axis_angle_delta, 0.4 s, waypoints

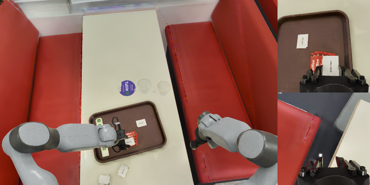R 431 -280 95, 0 0 -100, -55 84 0, 35. L 452 81 78, 24 -32 -92, -94 -29 -14, 42. Camera 61 -6 1308, 50 3 -87, 4 -100 -1

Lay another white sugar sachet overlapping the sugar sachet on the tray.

right position: 0.0 0.0 0.0; gripper: 3.6
left position: 8.2 -5.1 -1.2; rotation: 0.34 -0.93 -0.13 3.0; gripper: 0.0
